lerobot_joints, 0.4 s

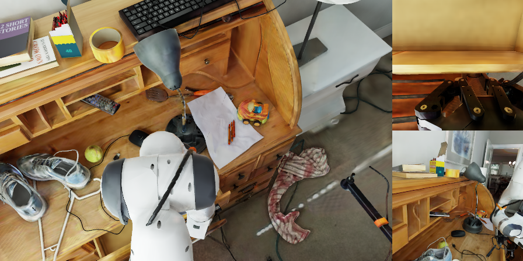R joints -15 42 -1 -131 119 184 35, 325 -194 51, 3 -8 -100, 17 -98 9, 31. Camera 32 -61 1311, 46 -16 -87, -33 -94 0
{"j1.pos": -14.7, "j2.pos": 42.4, "j3.pos": -1.2, "j4.pos": -131.5, "j5.pos": 119.0, "j6.pos": 183.6, "j7.pos": 34.6, "grip.pos": 35}

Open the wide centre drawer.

{"j1.pos": -15.0, "j2.pos": 42.7, "j3.pos": -1.0, "j4.pos": -131.2, "j5.pos": 119.4, "j6.pos": 183.5, "j7.pos": 35.2, "grip.pos": 56}
